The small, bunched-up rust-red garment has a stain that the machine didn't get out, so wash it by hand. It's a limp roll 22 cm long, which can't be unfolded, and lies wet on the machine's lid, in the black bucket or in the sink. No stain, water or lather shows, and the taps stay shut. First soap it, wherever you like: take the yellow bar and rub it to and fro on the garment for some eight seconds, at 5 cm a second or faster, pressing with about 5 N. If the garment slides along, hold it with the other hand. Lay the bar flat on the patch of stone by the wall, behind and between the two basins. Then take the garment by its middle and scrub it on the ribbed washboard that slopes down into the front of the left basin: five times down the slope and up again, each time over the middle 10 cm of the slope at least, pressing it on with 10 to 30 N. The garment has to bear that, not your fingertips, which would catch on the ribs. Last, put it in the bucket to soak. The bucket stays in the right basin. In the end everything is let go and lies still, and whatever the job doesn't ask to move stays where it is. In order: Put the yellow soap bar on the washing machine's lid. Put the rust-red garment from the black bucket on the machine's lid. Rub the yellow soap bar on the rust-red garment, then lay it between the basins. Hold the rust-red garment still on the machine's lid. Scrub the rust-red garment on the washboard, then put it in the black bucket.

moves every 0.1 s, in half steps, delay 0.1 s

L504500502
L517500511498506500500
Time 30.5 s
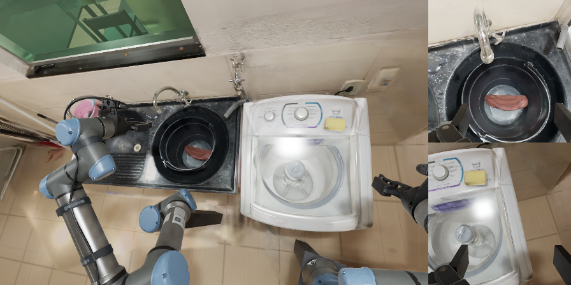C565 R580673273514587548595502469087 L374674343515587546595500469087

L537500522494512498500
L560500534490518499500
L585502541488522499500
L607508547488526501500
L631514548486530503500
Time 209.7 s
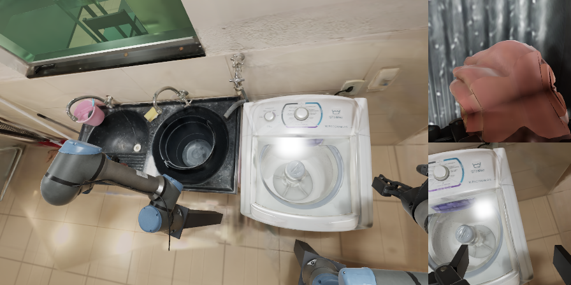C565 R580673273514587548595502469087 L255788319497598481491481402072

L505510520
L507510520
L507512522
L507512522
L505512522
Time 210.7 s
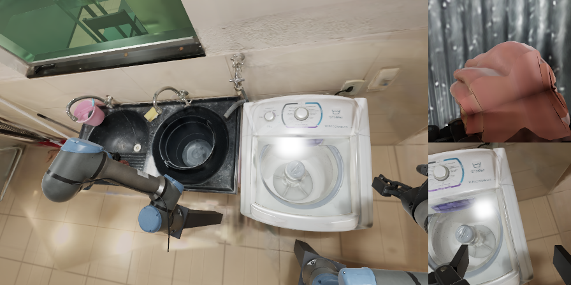C565 R580673273514587548595502469087 L256788323498598481491481402073

L500496496500500500460
hold
L498500502
L500504504
L500504504504500500490
L500504504
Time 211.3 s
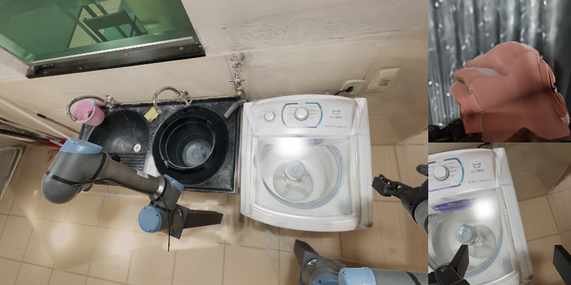C565 R580673273514587548595502469087 L255788322498598481491481402072

hold
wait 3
L500502502
L500506502
L501508512
L504510524
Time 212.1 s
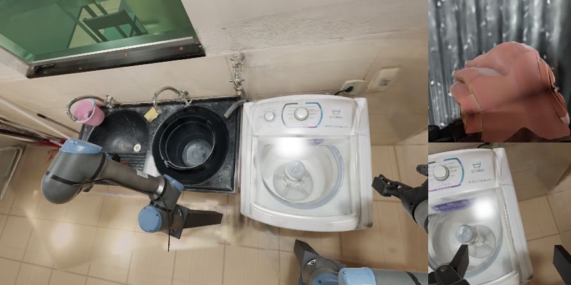C565 R580673273514587548595502469087 L255789322498598482491482402072

L506510524
L507510518
L507508514
L507508518
L507508518
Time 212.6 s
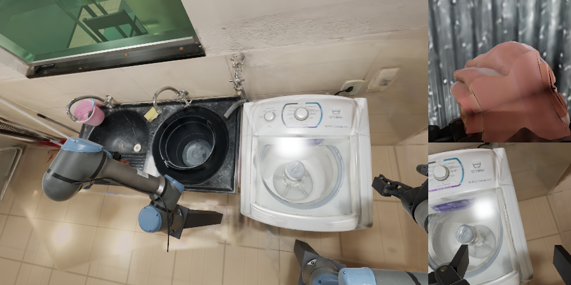C565 R580673273514587548595502469087 L255790326498598482491482402072

L507508516
L507508516
L507508516
L507510518
L507510518
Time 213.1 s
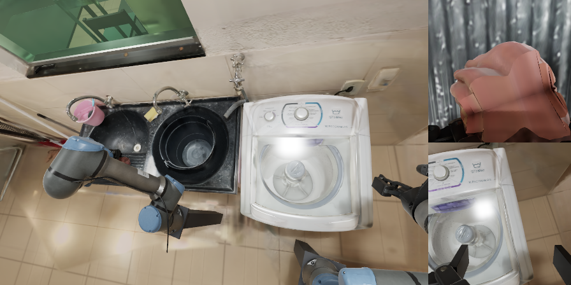C565 R580673273514587548595502469087 L256791330498598482491482402072

L507508518
L507508518
L507508516
L507510516
L507510516
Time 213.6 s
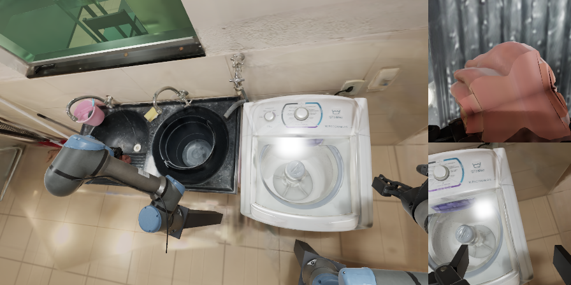C565 R580673273514587548595502469087 L256792333498598482491482402072

L507508518
L509508517
L509508517
L507510516
L507510516
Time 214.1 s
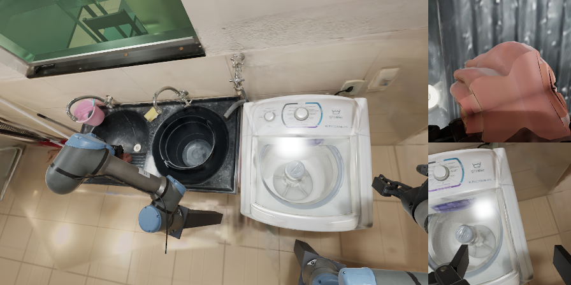C565 R580673273514587548595502469087 L256792337498598482491482402072

L507510516
L507508518
L507508518
L507508518
L507510516
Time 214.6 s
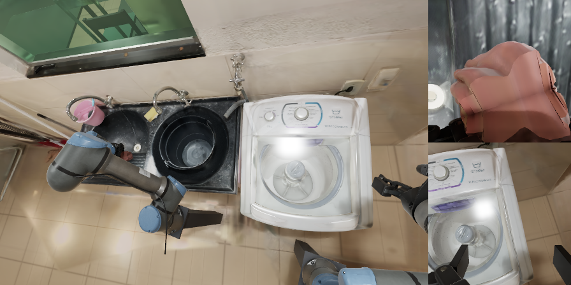C565 R580673273514587548595502469087 L257793341498598482491482402072

L507510516
L507510516
L509508517
L509508517
L509508517
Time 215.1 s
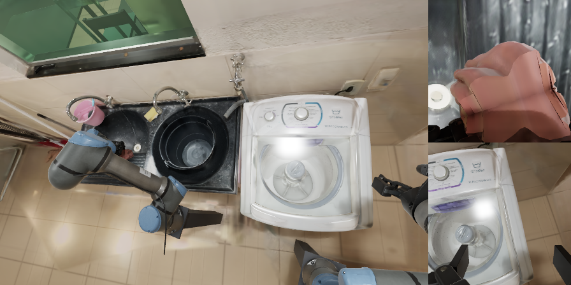C565 R580673273514587548595502469087 L257794344498598482491482402072

L507510516
L504506498
L503500482
L502496468
L502496462
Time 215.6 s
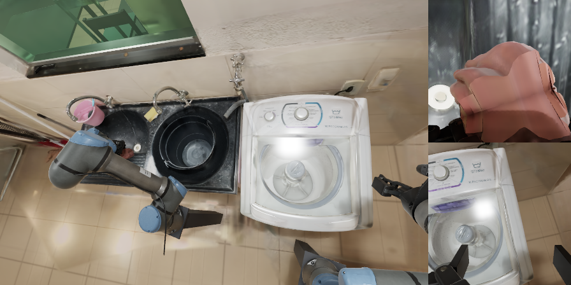C565 R580673273514587548595502469087 L257795345498599483491483402072

L500496462
L499496460
L499494460
L499494460
L499496460
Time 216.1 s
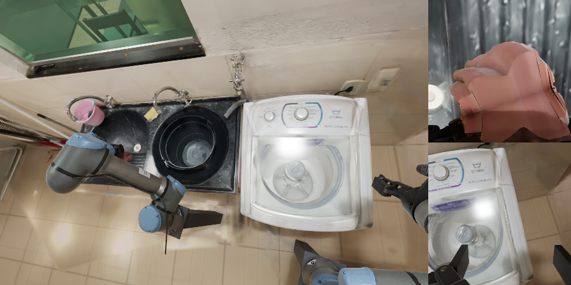C565 R580673273514587548595502469087 L257793338498599483491483402072

L500496462
L500496462
L502496462
L502496464
L502496468
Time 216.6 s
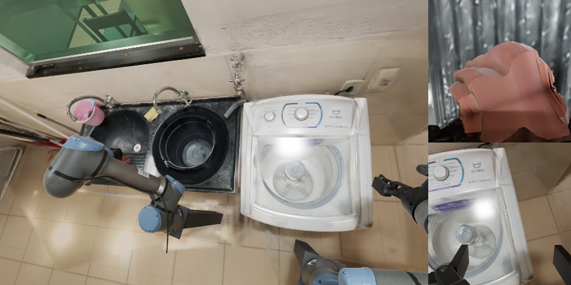C565 R580673273514587548595502469087 L256791331498599483491483402072

L500498472
L500498474
L500498476
L501500480
L501500482
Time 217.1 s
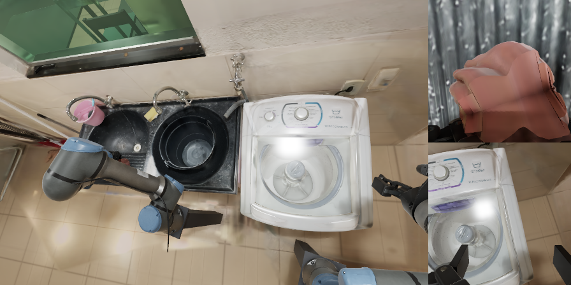C565 R580673273514587548595502469087 L256790326498599483491483402072

L501500482
L503500480
L503500482
L503500482
L503500484
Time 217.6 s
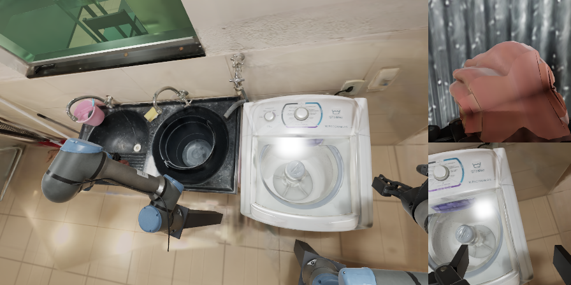C565 R580673273514587548595502469087 L255789324498599483491483402072

L503500484
L501500486
L501500486
L501502488
L503502488
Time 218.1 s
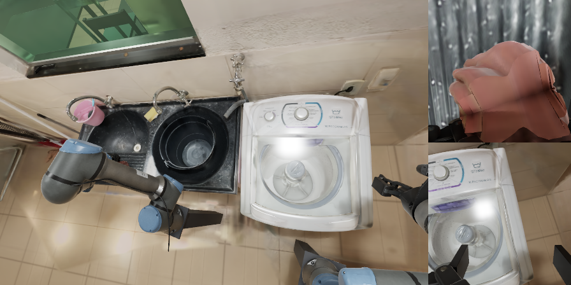C565 R580673273514587548595502469087 L255789322498599483491483402072

L503502488
L503500488
L501500488
L501500488
L501500488
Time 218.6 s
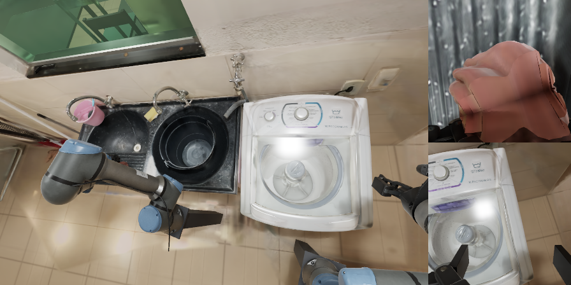C565 R580673273514587548595502469087 L255788321498599483491483402072

L503500488
L503502488
L503502488
L501502490
L501502492
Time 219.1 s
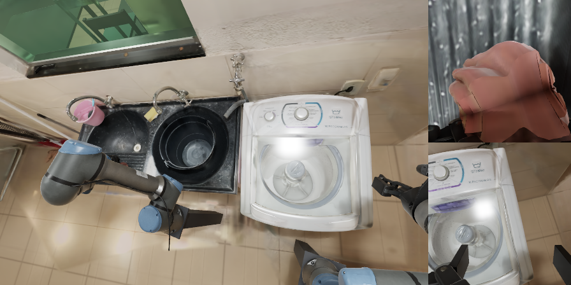C565 R580673273514587548595502469087 L255788320498599483491483402072

L504502494
L504502494
L504502494
L504502494
L504502494
L504502494
L502502494
L502502494
L502502496
L504502496
L504502496
L502502496
L504504500
L504504506
L505506512
L505508516
L505508516
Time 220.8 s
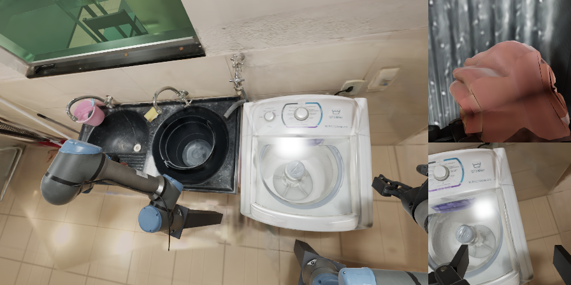C565 R580673273514587548595502469087 L255788320498598483492482402072

L507508516
L507508518
L507510518
L507510518
L507510516
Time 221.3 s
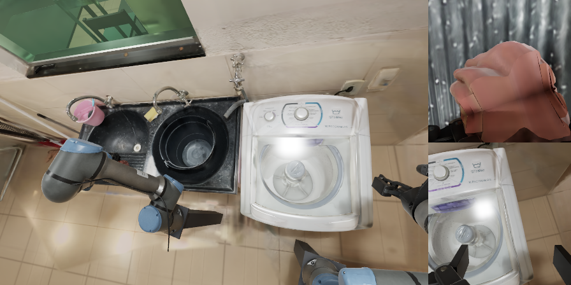C565 R580673273514587548595502469087 L255789324497598482492482402072

L509508515
L509508515
L509510517
L507510518
L507510518
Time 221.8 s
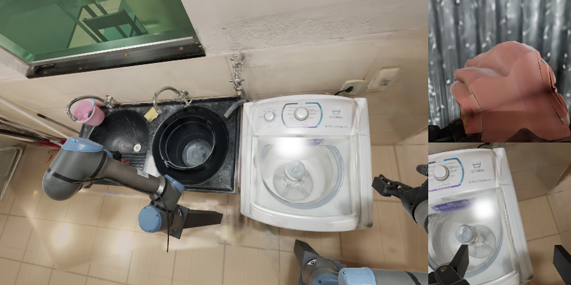C565 R580673273514587548595502469087 L255790327497598482492482402072

L507510516
L507510518
L509510517
L509510517
L509508515
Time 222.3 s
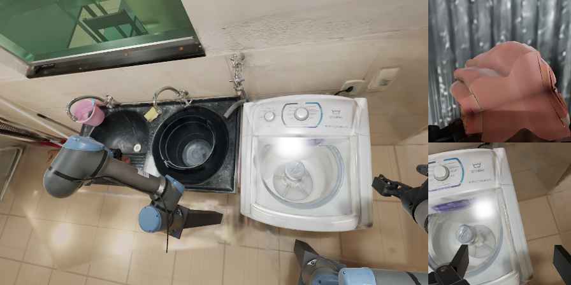C565 R580673273514587548595502469087 L256791331497598482492482402072

L509508515
L509508515
L507510516
L507510518
L507510518
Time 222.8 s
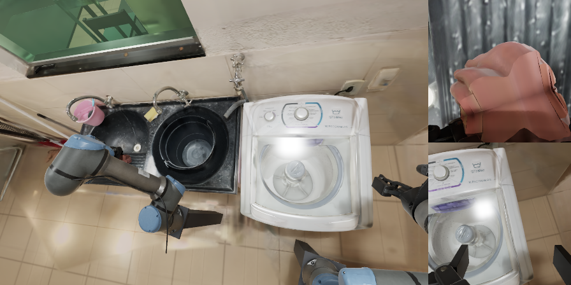C565 R580673273514587548595502469087 L256792334497598482492482402072

L507508518
L507508516
L507508516
L507510516
L507510516
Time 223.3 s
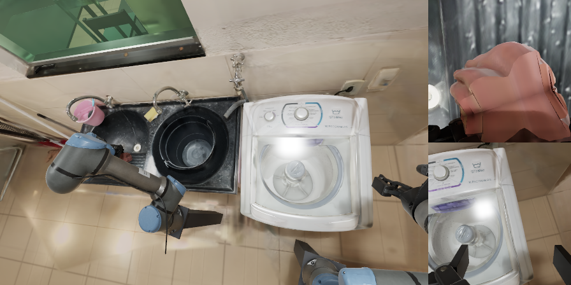C565 R580673273514587548595502469087 L256793338498598482491482402072

L507510516
L509510515
L509510517
L509510517
L509510517
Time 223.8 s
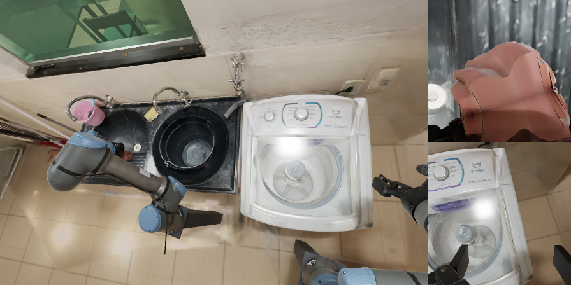C565 R580673273514587548595502469087 L257794341497598482492482402072

L509508515
L507508516
L507508516
L507510516
L507510516
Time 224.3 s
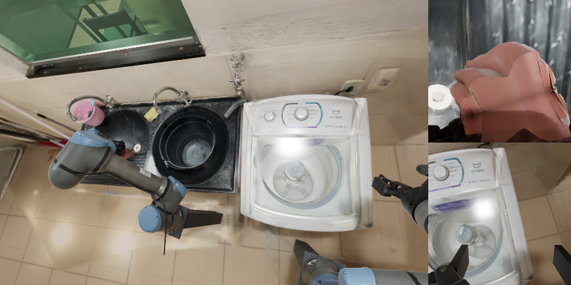C565 R580673273514587548595502469087 L257795345498598482491482402072

L506504500
L505500482
L504496468
L500496462
L500496462
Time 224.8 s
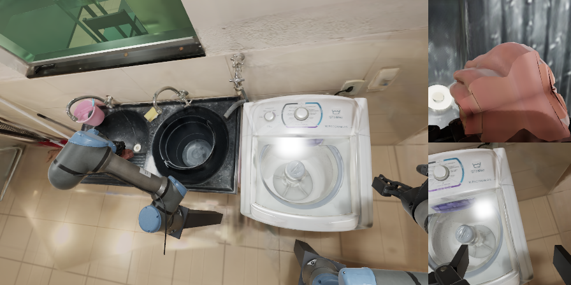C565 R580673273514587548595502469087 L257794344498599483491483402072

L500496462
L501496460
L499496460
L499496460
L499496460
